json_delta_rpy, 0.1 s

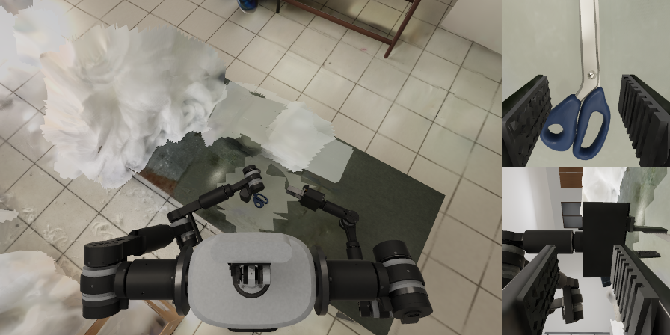R 381 -165 182, 43 90 0, 0 0 -100, 32. L 414 8 49, 0 -1 -100, 92 -40 0, 42. Camera -30 -4 1414, 39 1 -92, 0 -100 -1

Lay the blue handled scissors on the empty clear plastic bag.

{"right": {"grip": 0.41}, "left": {"position": {"x": 0.8, "y": 4.3, "z": 14.3}, "grip": 0.52}}
